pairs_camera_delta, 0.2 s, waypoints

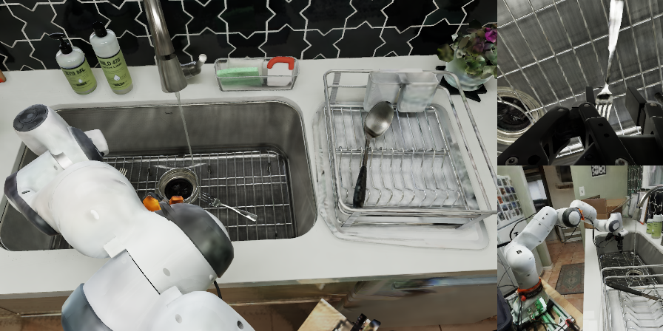R -410 58 1017, 1 44 90, -95 -28 15, 36. Camera 764, -1 -54 -84

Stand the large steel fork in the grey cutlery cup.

position x=-10 y=+5 z=+27 rotation rx=-0.2 ry=+0.3 rz=+0.0 grip=-5
